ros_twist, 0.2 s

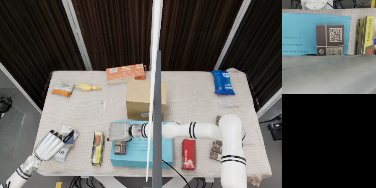R 322 131 140, -18 0 -98, 0 100 0, 47, tips -19 87 125, -34 125 144, -31 76 88, -43 78 70, -59 76 60. L 300 362 207, 56 -34 -76, 43 -66 61, 87, tips 2 72 139, 15 144 149, 19 75 87, 34 77 76, 49 78 63. Camera -33 17 1200, 49 2 -87, 3 -100 -1

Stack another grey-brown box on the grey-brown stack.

right_twist: {linear: {x: 0.007, y: 0.000, z: -0.001}, angular: {x: 0.00, y: -0.04, z: 0.00}}
right_gripper: {position: 0.066}
right_thumb: {thumb_x: -0.006, thumb_y: -0.014, thumb_z: 0.016}
right_index: {index_x: 0.000, index_y: 0.029, index_z: 0.003}
right_middle: {middle_x: 0.000, middle_y: 0.000, middle_z: 0.000}
right_ring: {ring_x: 0.000, ring_y: 0.000, ring_z: 0.000}
right_little: {little_x: 0.000, little_y: 0.000, little_z: 0.000}
left_twist: {linear: {x: 0.000, y: 0.000, z: 0.000}, angular: {x: 0.00, y: 0.00, z: 0.00}}
left_gripper: {position: 0.090}
left_thumb: {thumb_x: 0.000, thumb_y: 0.000, thumb_z: 0.000}
left_index: {index_x: 0.000, index_y: 0.000, index_z: 0.000}
left_middle: {middle_x: 0.000, middle_y: 0.000, middle_z: 0.000}
left_ring: {ring_x: 0.000, ring_y: 0.000, ring_z: 0.000}
left_little: {little_x: 0.000, little_y: 0.000, little_z: 0.000}
